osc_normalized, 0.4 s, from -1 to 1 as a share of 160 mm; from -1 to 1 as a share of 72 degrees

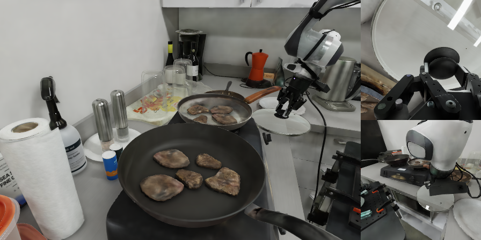R 435 -257 86, 21 28 -94, -79 61 0, 46. Camera 257 649 481, 56 -68 -48, -77 -64 1

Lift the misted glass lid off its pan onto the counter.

[0.013, 0.026, -0.102, 0.000, 0.000, 0.000, 0.86]
